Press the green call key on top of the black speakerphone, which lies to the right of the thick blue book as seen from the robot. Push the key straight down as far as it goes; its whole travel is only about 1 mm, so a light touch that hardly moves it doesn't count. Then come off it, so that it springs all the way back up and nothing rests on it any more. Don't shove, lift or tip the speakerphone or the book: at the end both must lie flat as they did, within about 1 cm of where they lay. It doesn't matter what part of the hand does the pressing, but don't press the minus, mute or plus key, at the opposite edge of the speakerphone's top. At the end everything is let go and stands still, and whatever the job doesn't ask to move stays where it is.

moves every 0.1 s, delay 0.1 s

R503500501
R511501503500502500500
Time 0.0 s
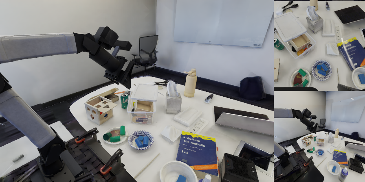C527 R481567398551569552571500430074

R524502506501504499500
R540506510501506499500
R557515512500509500500
R571522512500511500500
R581527509501512499500
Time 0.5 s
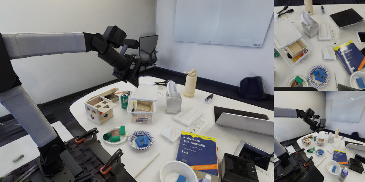C527 R493567401556567549567500425074

R590531505502513498500
R598536498502514497500
R603544491503515496500
R605553482503515496500
R604561472502515496500
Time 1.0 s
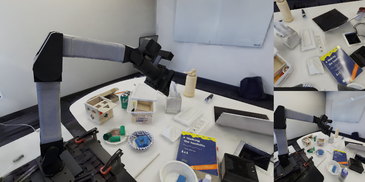C527 R529580400566565539551500414074

R600567463502515496500
R593572456502515495500
R583576449502515495500
R572577446501514495500
R561576444501513496500
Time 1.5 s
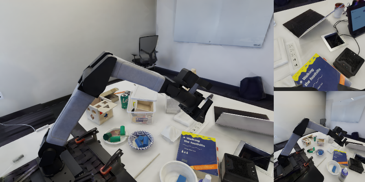C527 R569609381576561523529500404074

R550572445501511496500
R540566449501510496500
R530559456501508497500
R520549466501506498500
R512538479500504499500
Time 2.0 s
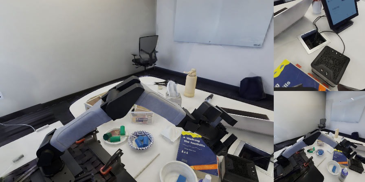C527 R584630362581557513516500401074

R505526490
R502520497
R500519498
R498521498
R497523498500500503500
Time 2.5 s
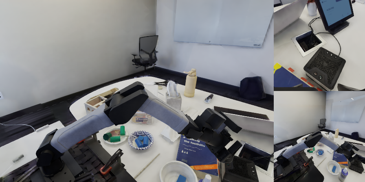C527 R587632359583555511514500401074

R496524498500500503500
R496523497500500504500
R495519497500501503500
R497511498
R499502498
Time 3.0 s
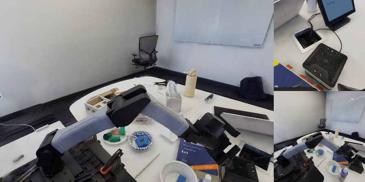C527 R586638359582556511514500401074

R500499498
R500499499
R500499498
hold
hold
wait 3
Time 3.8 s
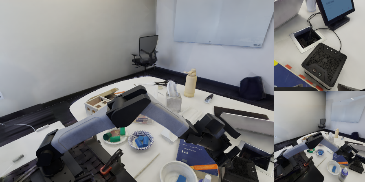C527 R586638358582556511513500401074

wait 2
R505501502500499499460
R511502503500499498460
R518505504500499496460
R524508505500499495462
R522515505500499496483
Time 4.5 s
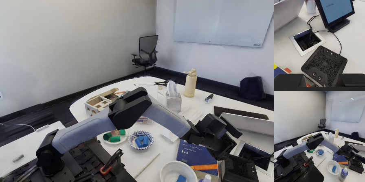C527 R590638359584553511513500401001

R519519504500499497500
R512521503
R507521503
R504515502
R502512502
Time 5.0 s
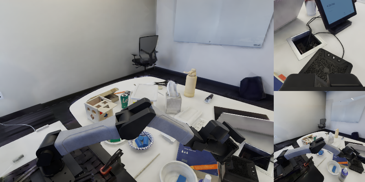C527 R595645359585551511513500401000

R500509502500499501500
R500509502
R500509502
R499512502500499502500
R498513502
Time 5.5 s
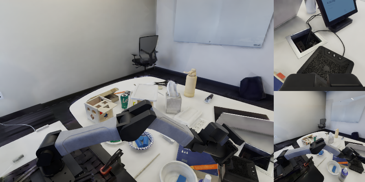C527 R595647359585552511513500401000

R498514502
R498511502
R499509502
R499509502
R498509502
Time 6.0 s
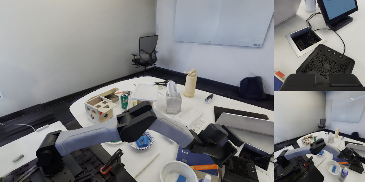C527 R594649359585552511513500401000

R499509502
R498509502
R498509502
R498508502
R498507501
R497507501
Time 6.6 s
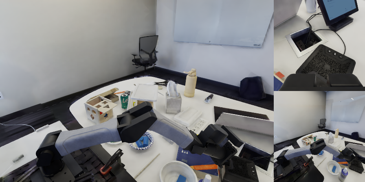C527 R595649359585551512513500401000

R496507500499500503500
R496507500499500503500
R496507500499500503500
R496507500499500503500
R495507500499500503500
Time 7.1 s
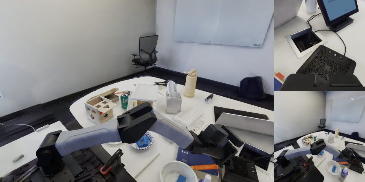C527 R595649360586550512513501401000

R495507500499500503500
R502489501500500500500
R508472502500500497500
R506453501500500495500
R504433501501500494500
R493420499501500495500
R497421500501500493500
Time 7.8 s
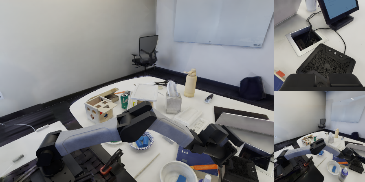C527 R593649359583554512513501401000

R506424501501500490500
R517430503501500486500
R503427501501500489500
R496428500501500491540
R501427500501500490540
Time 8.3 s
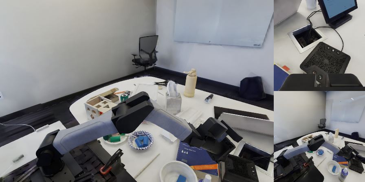C527 R587643358580558511513501401004

R514425502502500486540
R513429502502500486540
R507435501501500488527
R504437501501500489516
R506435501501500488500
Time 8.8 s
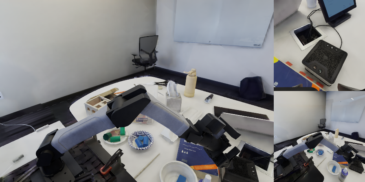C527 R584639358579560511513501401075

R507433501501500487500
R507434501501500487500
R507435502501500487500
R509436502501500487500
R512437502501500487500
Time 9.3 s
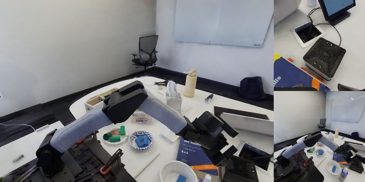C527 R580636358578561511513501401075

R514439501502500486500
R514440501502500487500
R514441502501500487500
R514441502501500487500
R514441502501500487500
R514443502501500487500
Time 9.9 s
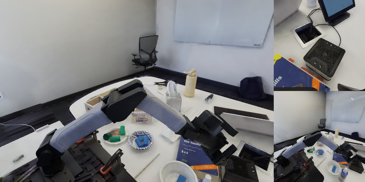C527 R580634358579561511513501401074

R513451502501500488500
R511464502501500490500
R507480501501500494500
R502496500
R498506500
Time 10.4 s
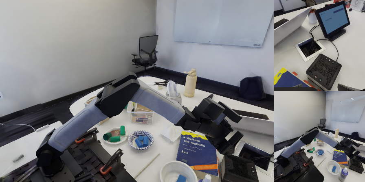C527 R585619358586550512513501401074

R497508500
R498506500
R499505499
R499505500
R499504500
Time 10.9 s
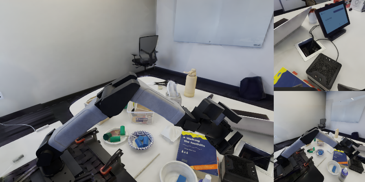C527 R584620358585551512513501401074

R499504500
R499504500
R499504500
R499504500
R499504500
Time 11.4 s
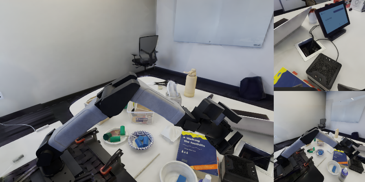C527 R584620358585551512513501401074

R499504500
R499504500
R499504500
R499503500
R499504500
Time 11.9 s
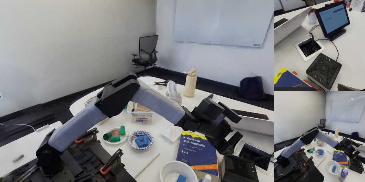C527 R584620358585551512513501401074

R499504500
R499503500
R499503500
done
